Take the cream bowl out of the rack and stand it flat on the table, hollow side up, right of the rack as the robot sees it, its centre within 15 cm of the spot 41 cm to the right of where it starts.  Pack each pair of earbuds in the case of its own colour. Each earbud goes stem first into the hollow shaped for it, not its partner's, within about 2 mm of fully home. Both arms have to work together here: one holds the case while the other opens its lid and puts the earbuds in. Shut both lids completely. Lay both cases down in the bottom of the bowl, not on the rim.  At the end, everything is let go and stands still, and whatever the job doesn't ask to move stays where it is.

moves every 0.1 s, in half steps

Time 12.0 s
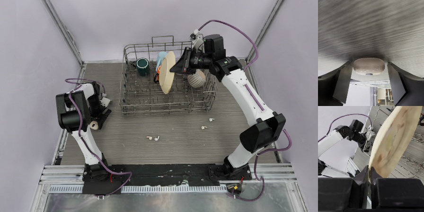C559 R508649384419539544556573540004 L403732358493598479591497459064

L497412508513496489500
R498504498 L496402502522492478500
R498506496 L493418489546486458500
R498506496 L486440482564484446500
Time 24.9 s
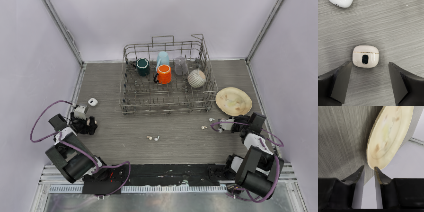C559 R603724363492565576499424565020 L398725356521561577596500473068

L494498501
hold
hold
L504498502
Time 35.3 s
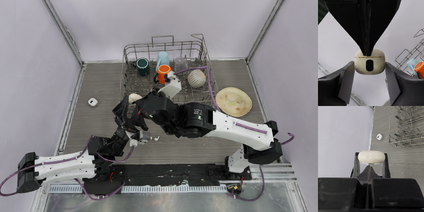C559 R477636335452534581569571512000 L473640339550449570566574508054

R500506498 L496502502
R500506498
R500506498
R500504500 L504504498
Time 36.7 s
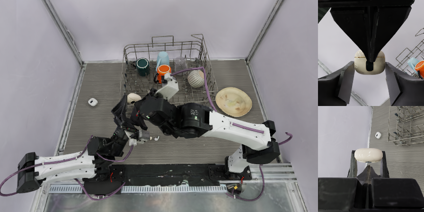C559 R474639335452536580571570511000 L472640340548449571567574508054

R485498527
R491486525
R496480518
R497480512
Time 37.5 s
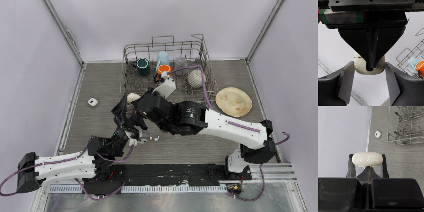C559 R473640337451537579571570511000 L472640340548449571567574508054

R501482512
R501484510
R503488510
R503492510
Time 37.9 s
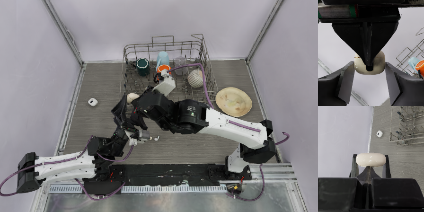C559 R472638337449537578570571512000 L472640340548449571567574509054

R505496509
R505496509
R505496509
R503496508
R503496508
R503496506
R503496506 L504498498
R503496506 L504498498
R503496506 L504498498
R503496506 L504498498
R503496506
R503496506
R503498506
R504498504
R504496504
R504496504
R504496504
R502496504
R502496504
R502496504
R502496504
R502496504
R506492505
R509488507
R515484510
R517480514 L500496498
R518480522 L500496496
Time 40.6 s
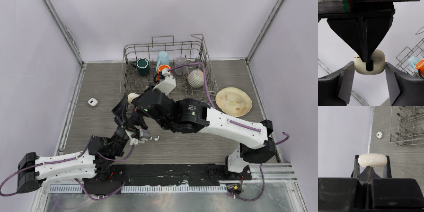C559 R473637339450536579570571512000 L472641340547449572566575509054

R519480528 L498496496
R518486518 L501494494
R504504480495486493500 L498496498
R492510437491476491500 L490498503
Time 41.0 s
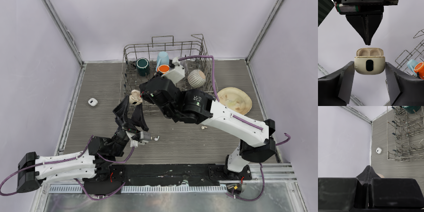C559 R480631350460530587568574505000 L474640339551448569566575508054

R492508415491472491500 L487500507496494498490
R495514409489472489500 L487500507496494498490
R495520405487470487500 L487502507496494498490
R498520415487472489500 L489502507496494498490
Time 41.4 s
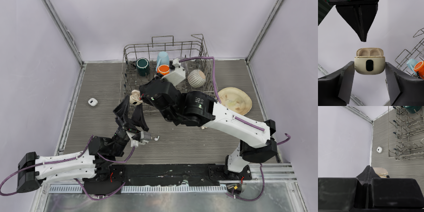C559 R480629346460530587568573507000 L474641339551449570565576508054

R499518428487474491500 L491500505
R495522433487474491500 L494500503
R493522433487472491500 L496498502
R490524435487472491500 L498496500
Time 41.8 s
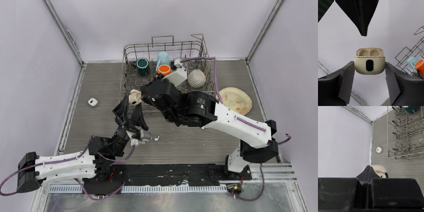C559 R481629346460530587569572506000 L473641340549450571565575508054

R489524433487472491500
R490522439489474493500 L500496500
R490522455489478493500 L498494498
R491522473490484495500 L498494498
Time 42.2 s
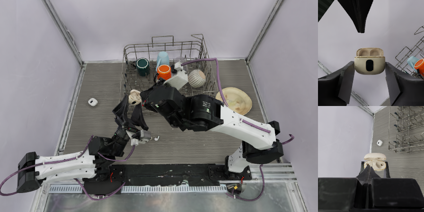C559 R481629339455532583569572510000 L473641340549450572565575508054

R489524485492488495500 L500496498
R487522491494492495500
R490518497496494496500
R494508499 L500496500
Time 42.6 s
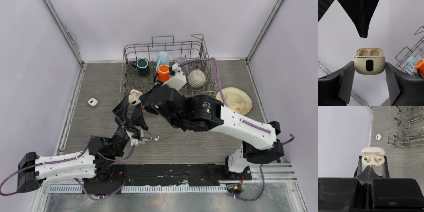C559 R480631337451536579570571511000 L473641340549450572565575508054

R496504504 L500496500
R497502506 L500496498
R497502506 L500496498
R497502506 L500496500
R498502504
R498502504
R498502504 L498496498
R498502504 L500496498
R498502504 L500496498
R498502502
hold
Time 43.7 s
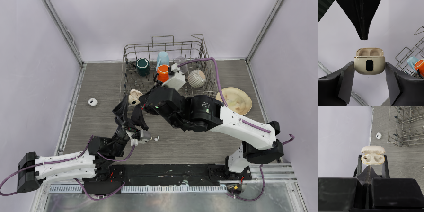C559 R480632337450537579570571511000 L473641340549450571565575508054

hold
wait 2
L489500509500494500490
L480500518500488500490
L458500534500478500490
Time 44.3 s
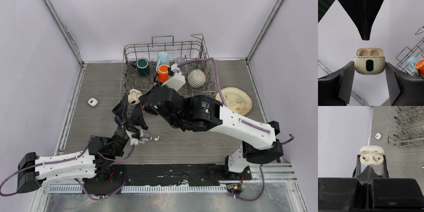C559 R480632337451536579570570511000 L472641341547450572566575509054

L441502546500468500490
L416500556500458500490
L406502559500452502490
R499500494 L386504559500446502490
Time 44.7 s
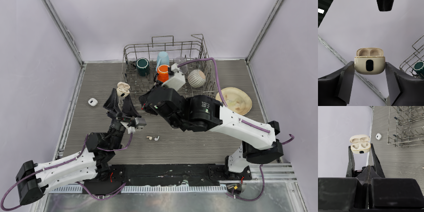C559 R480632337451536579570571511000 L459640349530448580563574524054

R499500488498500502500 L376506556498440504490
R497504451494500499500 L371508547498440504490
R496508415490498499500 L375512544495440506490
R504540384490490477514 L382514532495444506490
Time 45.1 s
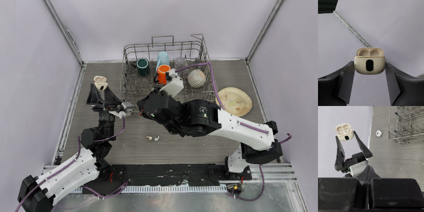C559 R478633332451537579570570511000 L440639355505447584554572543054

R520566377492484459506 L389514525495448506490
R537606415497474429510 L412512515496460504490
R545638448501466410500 L429510509496468504490
R544656486500454396513 L455510506496480504490
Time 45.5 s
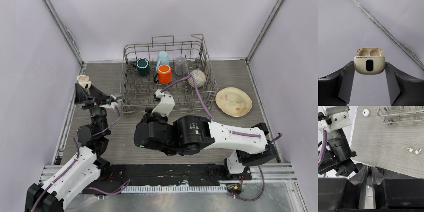C559 R478647316452552571585547523011 L423639357483447583541573555054

R540672500495444387509 L469510505496486504490
R534682518487432386514 L483510506496492502490
R532684525479426387509 L491512507496494502490
R527682531468416396514 L497512508496496502490
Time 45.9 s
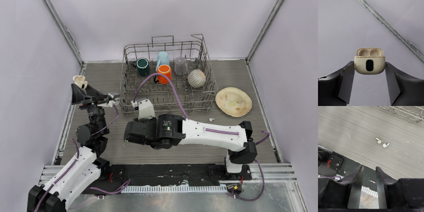C559 R481670320468573560591505542026 L421639357480447582539573557054

R518676536461408408509 L497512506496498502490
R512676541451404423511 L497512506494498501490
R499672546446404438506 L495510506494498501490
R489664545444412458500 L497510506496498502490
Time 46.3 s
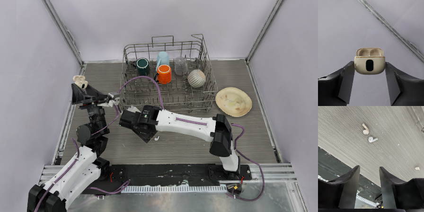C559 R484702331490594532560480577039 L420639358480447582538573557054

R486656543444418472500 L498510504
R483634530453432487500 L500508504
R484616520460444496500 L502508504
R485582507470460503500 L502508504
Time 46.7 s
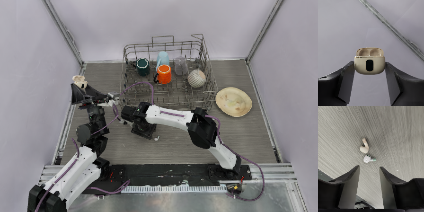C559 R483725339496599510533492594039 L420639358479447582538573557054

R488558497477474506500 L502508504
R493530491483484504500 L502508504
R497510488487492505500 L502508502
R499502488488496503500 L502506502
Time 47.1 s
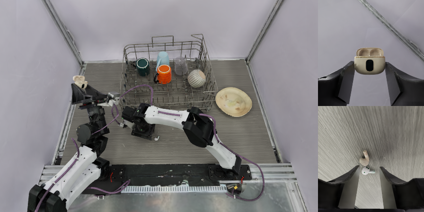C559 R482730340493600506525496597039 L420639358479448583538574556054

R503500488488500501500 L500506500
R505498486488500499500 L500504500
R507498487490502499500 L500504500
R505498490492502499500
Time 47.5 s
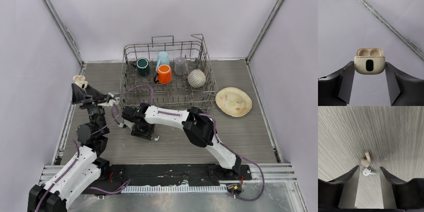C559 R481730339492600504524498597039 L420640358479448583537574556054

R505498492494502499500
R507498495
R507498495
R506498497
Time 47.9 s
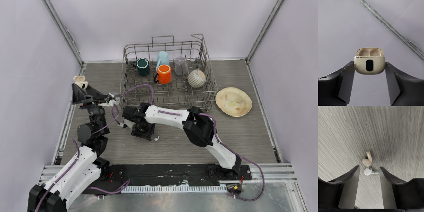C559 R481730339491600502524501597039 L420640358479448583537574555054

R504498498
hold
hold
hold
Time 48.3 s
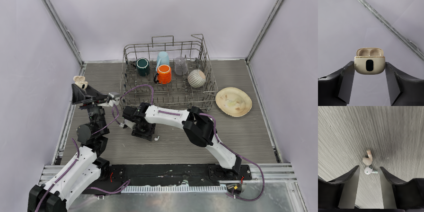C559 R482730338492600501524501597039 L420640358479448583537574556054

hold
R490504499500506500500
R480510498500510500500
R480520498500510500500
R480526498502508500500
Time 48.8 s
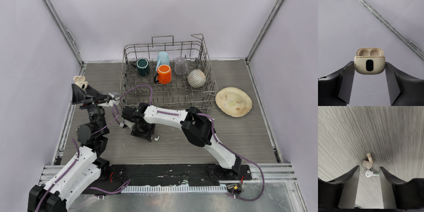C559 R481732338494600500528501596039 L420640358479448583537574556054

R486522499
R484518500
R484514502504500504500
R486512503
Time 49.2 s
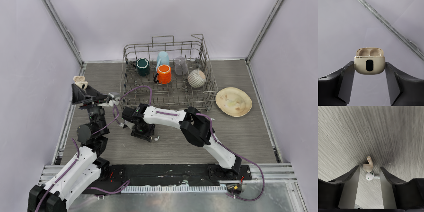C559 R481734338494600500530502595039 L420640358479448583537574556054

R488512501
R488510501
R488510501502500504494
R490510501502500502494
R490510501502500502495
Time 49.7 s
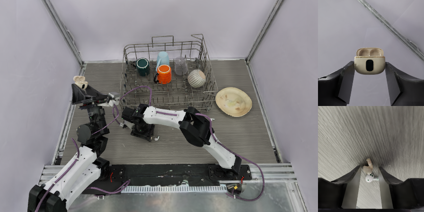C559 R480734339493600501530501595034 L420640358479448583537574556054

R494506499
R496504498
R498502498
R498504496500498500490
R498504496500498500490
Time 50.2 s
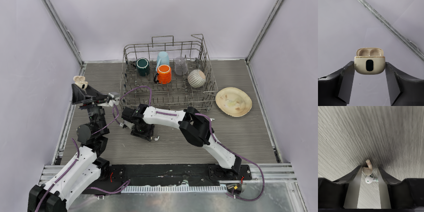C559 R480735339493600501530501595028 L420640358479448583537574556054

R498504496500498500492
R500502496
R499502494
R499502494
R500502496500498500490
R500502496500498500490
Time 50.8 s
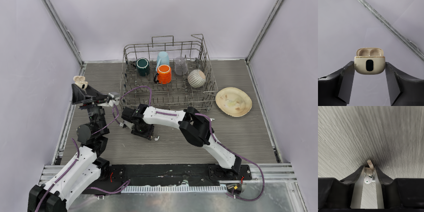C559 R480735339493600502530500595020 L420640358479448583537574556054

R499502494498498500492
R499502492
R499502492
R499502492
R499502494498500500507
R499502494
R501494494
R501486494
R501480494
R499476494
R499476494
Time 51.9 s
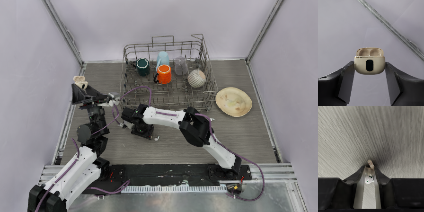C559 R480735339493600502529500596017 L420640358479448583537574556054

R498476496
R502476504
R505476511
R505476513
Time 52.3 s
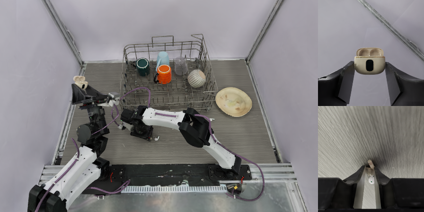C559 R479735337493600501528501596017 L420640358479448583537574556054

R505476513
R505476513
R501478514
R498482516
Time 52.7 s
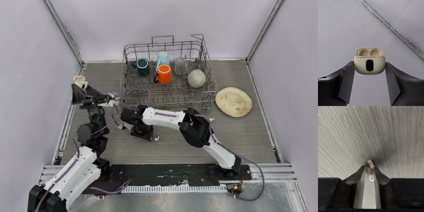C559 R480734337494600500528502596017 L420640358479448583537574556054

R499486512
R499490510
R499492508
R499492508
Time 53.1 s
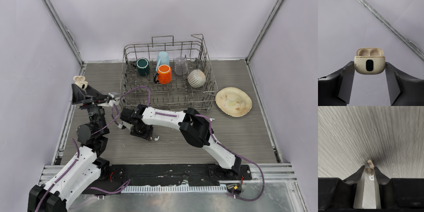C559 R479733337494600500528502596017 L420640358479448583537574556054

R499492508
R499492506
R499494506
R498494504
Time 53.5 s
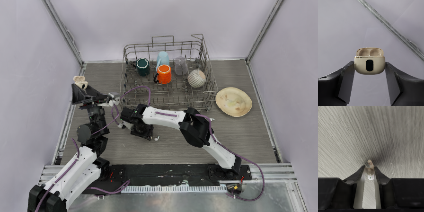C559 R480733338494600501529501596017 L420640358479448583537574556054

R498494502
R498494500
R498494500
R498496500
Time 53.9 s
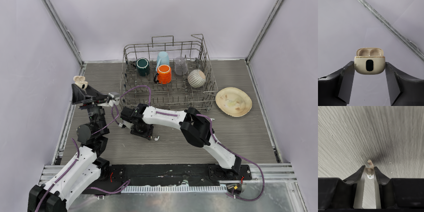C559 R480732338493600501529501596017 L420640358479448583537574556054

hold
R500504498
R500504498
R500504498
R500504498
R500504498
R500504498
R500504498
R500504498
R512478485498484500500
R521452470498468500500
R548446441498438500500
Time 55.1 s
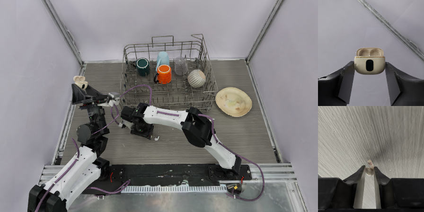C559 R480730338492600502527500596017 L420640358479448583537574556054

R571450417498412498500
R584484400498396496500
R574516401496388500500
R556552425496406500500
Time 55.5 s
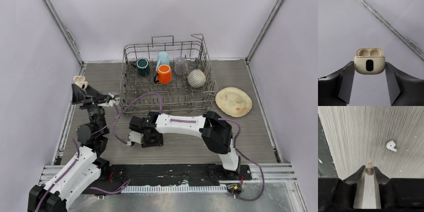C559 R493722325494600499487500599017 L420640358479448583537574556054

R537570449496424502500
R511566473498448504500
R496558483497466506500
R487538487497478508500
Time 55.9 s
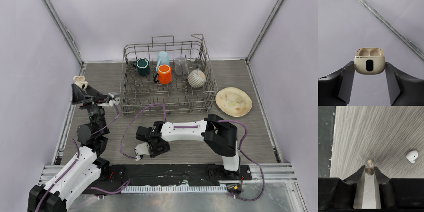C559 R500731320496600497460501592017 L420640358479448583537574556054

R487528489497486506500
R493522485496490502500
R498518484496490500500
R502518482494492497500
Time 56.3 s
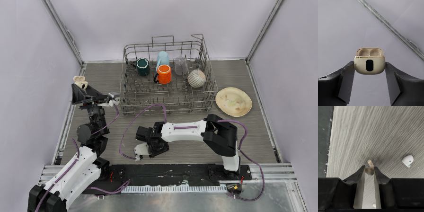C559 R498732321492600498457498590017 L420640358479448583537574556054

R504518482494492497500
R506518482494492497500
R506516484494492497500
R505512488496494498500
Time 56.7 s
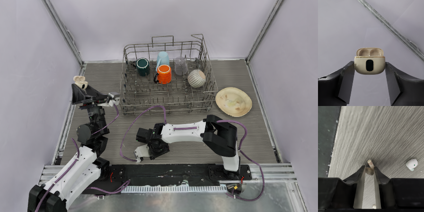C559 R498733320493600496455500589017 L420640358479448583537574556054

R501508494498498498514
R502506498500500498510
R502506500500500498508
R504506500
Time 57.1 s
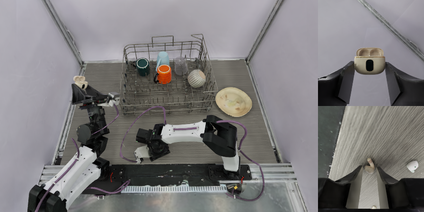C559 R498734319492600496454500589028 L420640358479448583537574556054

R504506500
R504504500
R502502500500502498512
R502498502500502498512
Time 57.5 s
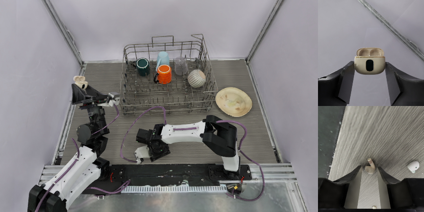C559 R498734319493600496454501589031 L420640358479448583537574556054

R502482502500502498509
R502464502
R506442503498514498500
R506422503498526500500
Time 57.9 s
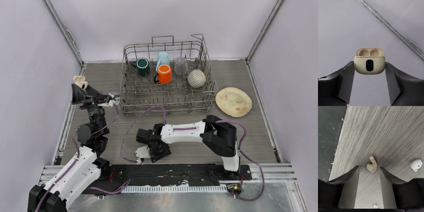C559 R499733318495600495454502589039 L420640358479448583537574556054

R510420501496554500500
R519424496494580499500
R525434492492604499500
R527440495492622499500
